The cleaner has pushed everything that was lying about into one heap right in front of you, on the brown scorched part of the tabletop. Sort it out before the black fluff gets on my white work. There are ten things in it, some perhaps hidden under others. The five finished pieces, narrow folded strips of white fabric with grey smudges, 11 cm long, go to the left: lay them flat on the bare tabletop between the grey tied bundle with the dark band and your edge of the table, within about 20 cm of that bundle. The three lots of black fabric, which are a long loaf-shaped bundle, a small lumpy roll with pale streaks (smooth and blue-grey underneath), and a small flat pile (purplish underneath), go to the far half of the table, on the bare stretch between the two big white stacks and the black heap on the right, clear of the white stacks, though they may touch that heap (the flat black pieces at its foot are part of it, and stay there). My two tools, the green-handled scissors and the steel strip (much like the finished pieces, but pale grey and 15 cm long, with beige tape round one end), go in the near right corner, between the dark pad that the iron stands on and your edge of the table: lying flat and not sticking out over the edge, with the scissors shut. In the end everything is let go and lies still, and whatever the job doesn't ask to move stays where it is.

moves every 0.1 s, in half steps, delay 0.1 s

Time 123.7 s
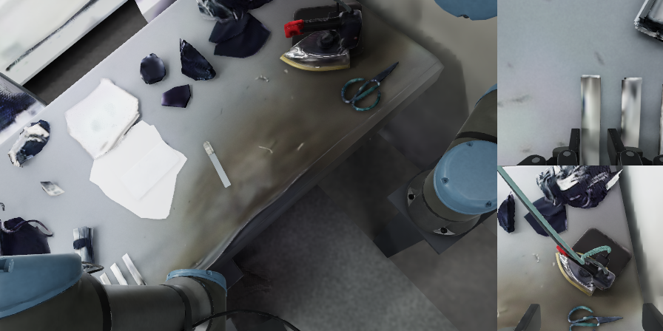C567 R521612383474588539582499557088 L346711237499600500577501564029

L499470499500500500515
L497482500
L497494500
L499500501
hold
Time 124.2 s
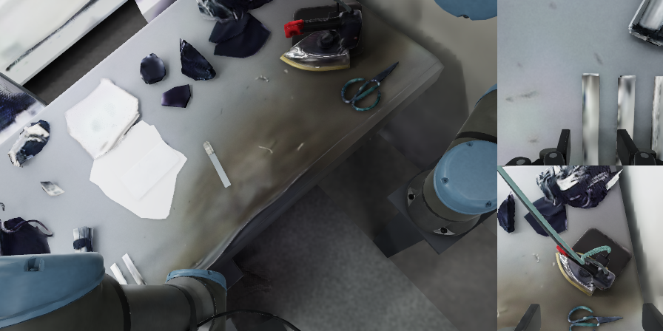C567 R521612383474588539582499557088 L346707237499600500577501564045

hold
L500500503500504500500
L501498510500510500500
L502496523500520500500
L503494538500530500500
L504492551500542500500
L507490562501552499500
L511488572501560499500
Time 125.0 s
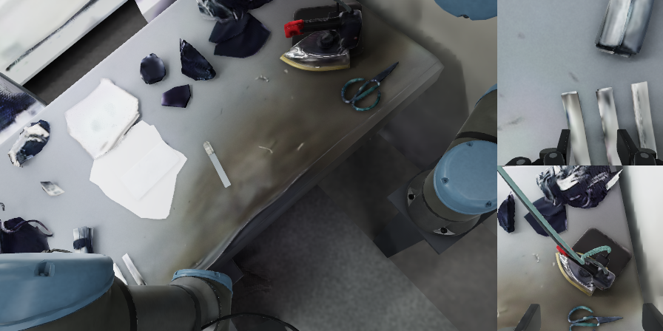C567 R521612383474588539582499557088 L347706246500600500591500542045

L516486584501568499500
L525484593500574500500
L531484600500580500500
L538482604500586500500
L545482609501592499500
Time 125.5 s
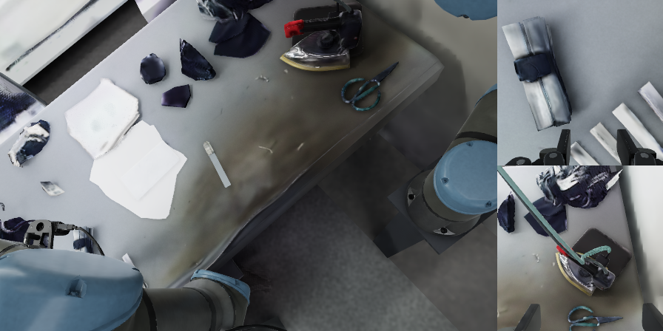C567 R521612383474588539582499557088 L353702267500600500599500484045

L555480613501596499500
L565480615501598499500
L573480615500600500500
L582480612500600500500
L592480608500600500500
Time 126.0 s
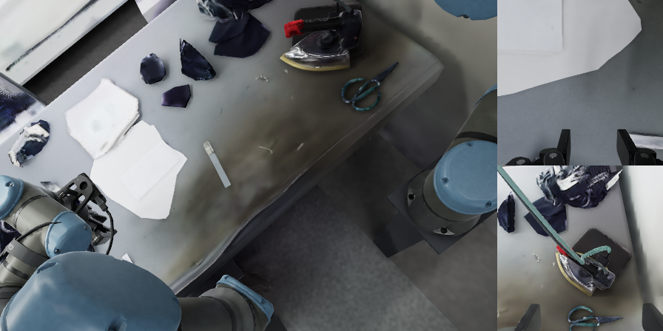C567 R521612383474588539582499557088 L368698293501600500558499419045

L598478603500600500500
L604478597503598500500
L608478590503598500500
L611480582501594499500
L611482574500590500500
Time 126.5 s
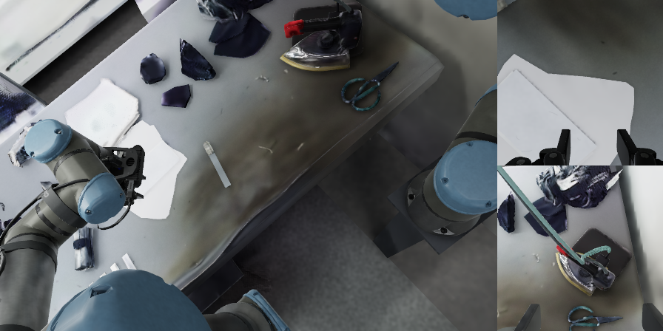C567 R521612383474588539582499557088 L392693314501600500484501401045

L612482565500584500500
L609482557501580501500
L602484546501574501500
L594486538501566501500
L585488532500558500500
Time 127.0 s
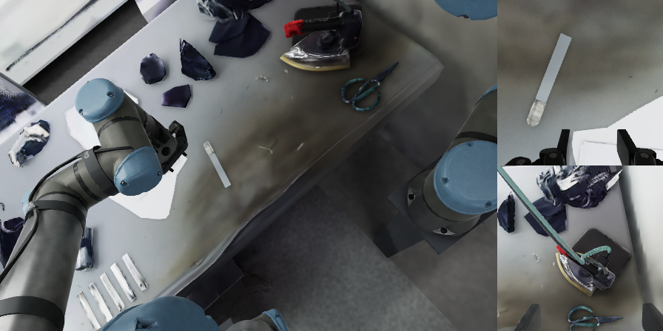C567 R521612383474588539582499557088 L416689326501600500430501429045

L574488526500548500500
L560490520500540500500
L544494511500530500500
L527496508500518500500
L511498503500508500500
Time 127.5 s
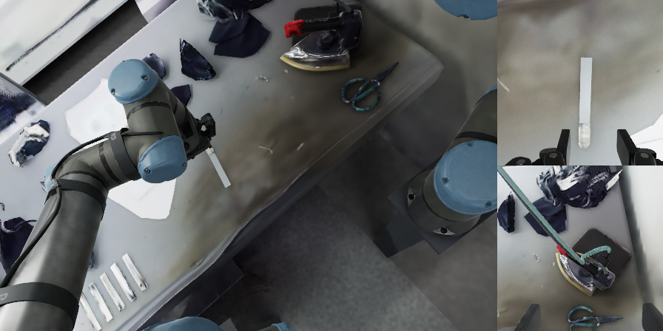C567 R521612383474588539582499557088 L429688330500600500412500453045

hold
hold
hold
hold
L498532504
L498602507
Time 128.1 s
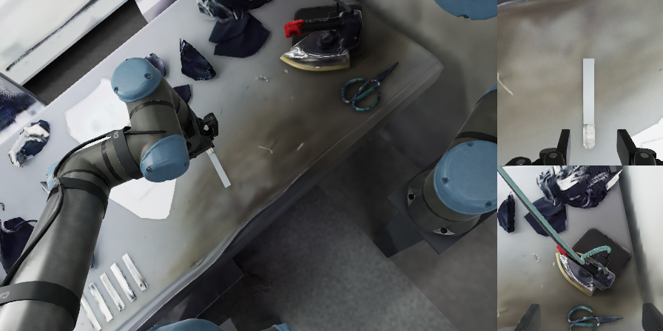C567 R521612383474588539582499557088 L429688331500600500412500453045

L499662501
L502650493
L503580492
L502522496
hold
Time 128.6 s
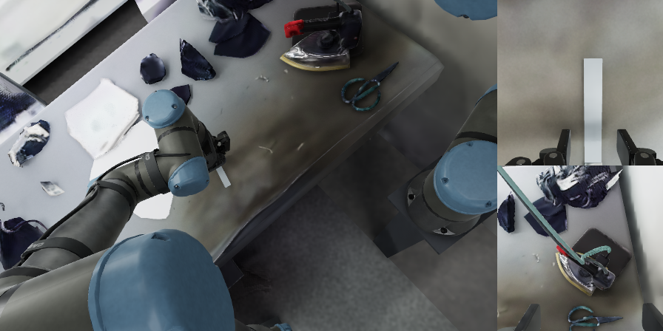C567 R521612383474588539582499557088 L429712331500600500412500453045

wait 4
L500512500
L500522500
L500524500
L500514500500500500460
L500506500500500500460
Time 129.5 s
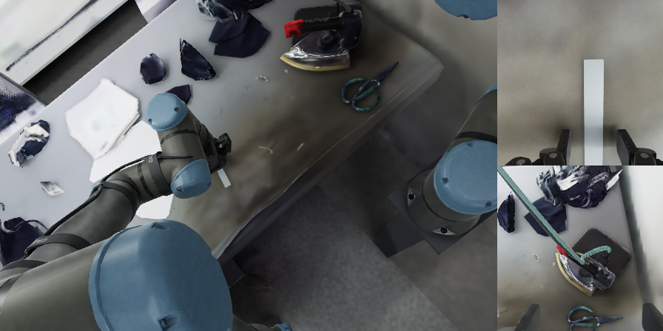C567 R521612383474588539582499557088 L429715331500600500412500453042

L500502500500500500460
L500502500500500500475
L500502500500500500483
L500502500500500500483
L500502500500500500483
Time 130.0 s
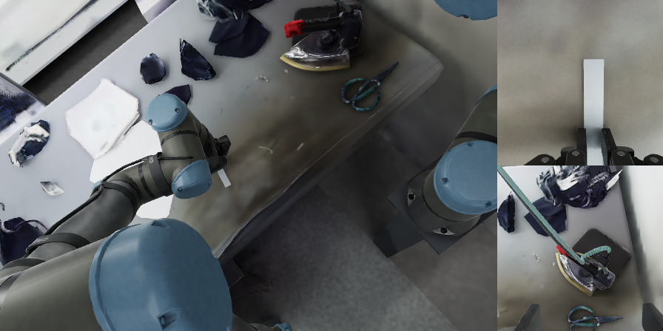C567 R521612383474588539582499557088 L429715331500600500412500453017

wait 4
L501490499
L501478499
L500466500
L498472504
L500472503
L499472501
L499462501
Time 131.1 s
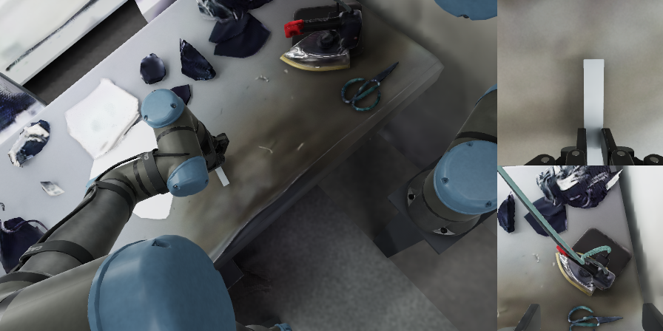C567 R521612383474588539582499557088 L429709330500600500412500453017

L498464504
L498470504
L498484504
L499492501
L499496501
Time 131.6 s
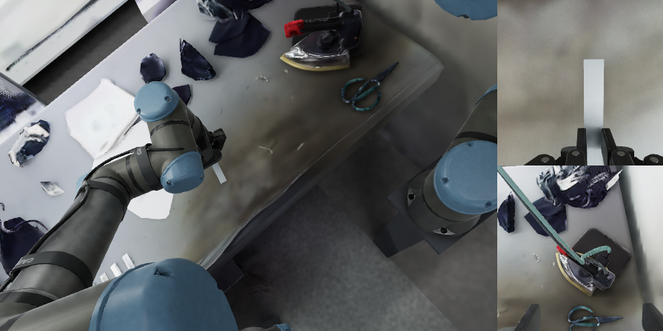C567 R521612383474588539582499557088 L429705330500600500412500453017

L499496501
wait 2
L510498510500506500490
L540496536500522500490
L587496569500548500490
L639496597500572500490
L687500607499588499490
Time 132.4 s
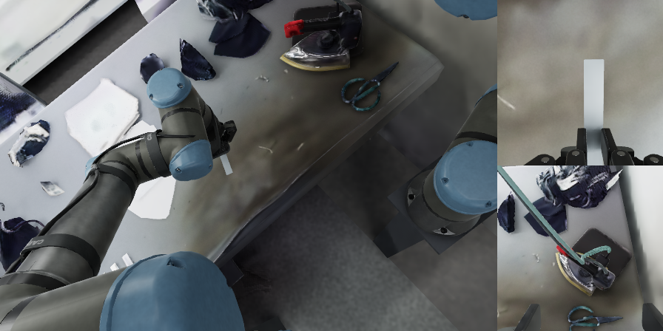C567 R521612383474588539582499557088 L442703341500600500403500477017

L729504605499600499490
L761510589500606500490
L776516564500604500490
L771520535500598500490
L746520509500586500490
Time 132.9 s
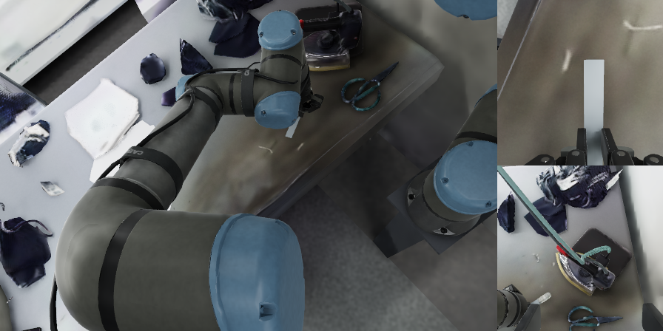C567 R521612383474588539582499557088 L499705359501600500415501553017

L697518492500568500490
L628514489500542500490
L557508493499518501490
L514504498
hold
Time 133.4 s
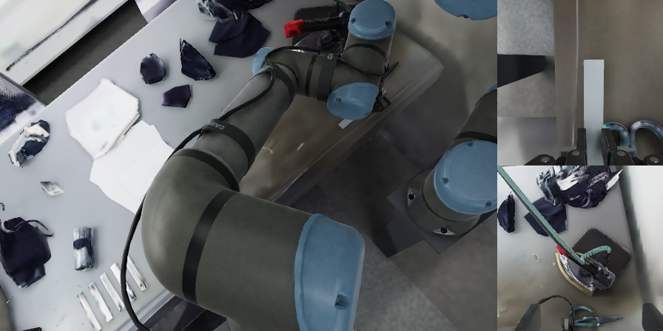C567 R521612383474588539582499557088 L525707358500600499436500577017

L501504499
L501504499
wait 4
L507500507
L526498530
L552498558
L576500580
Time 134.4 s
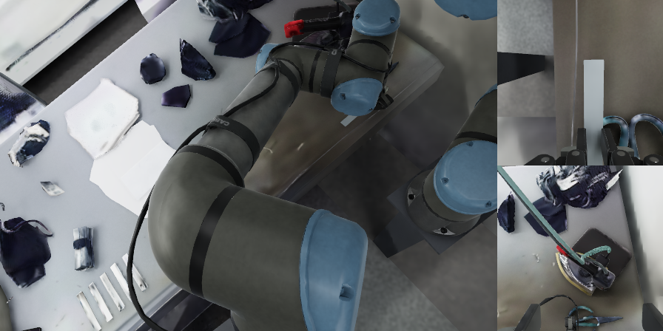C567 R521612383474588539582499557088 L530707362500600499436500577017

L591506587
L598508586
L597510576
L585512560
L567512541
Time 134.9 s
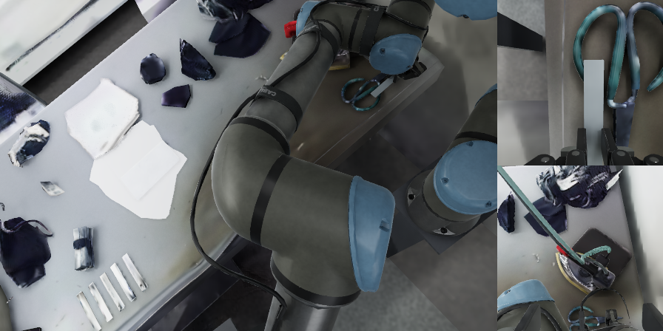C567 R521612383474588539582499557088 L551709381500600499436500577017

L542510524
L520504509
L504500502
L500498500
hold
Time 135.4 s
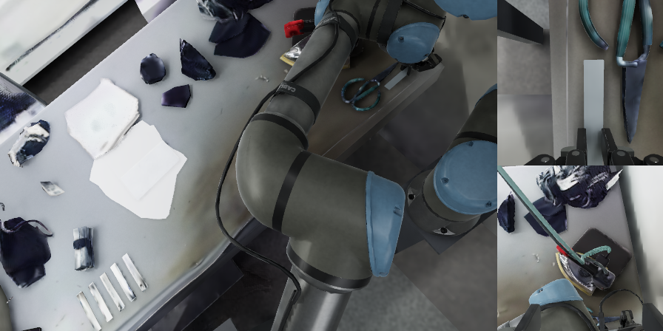C567 R521612383474588539582499557088 L556710383500600499436501577016

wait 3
L499510499
L496518498
L494524497
L496520498
L497516500
L497512500500500500514
L497508500500500500510
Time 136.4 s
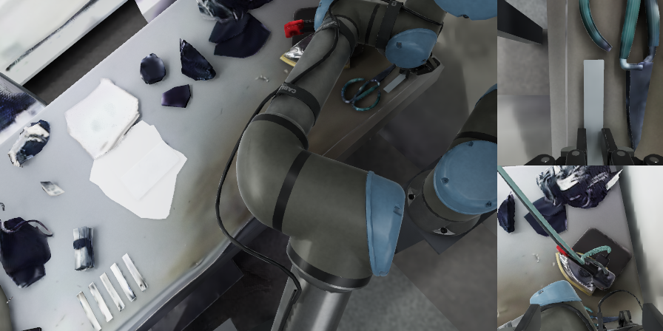C567 R521612383474588539582499557088 L556714383500600500436500577016

L497506500500500500510
L499500501
L499498501
L499496501
L499484501
L499472501
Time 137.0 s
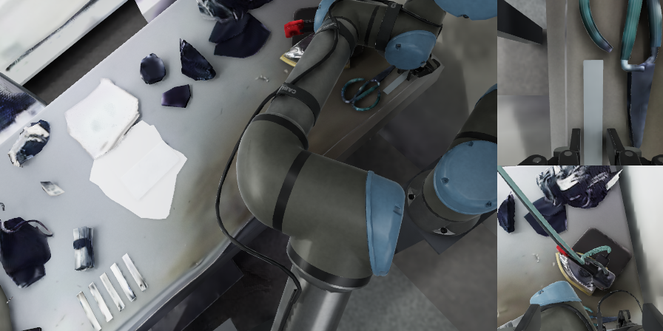C567 R521612383474588539582499557088 L555714383500600499436501577026

L499470501
L499468501501500499540
L500466500500500500540
L501472501500500500540
L501484501500500500540
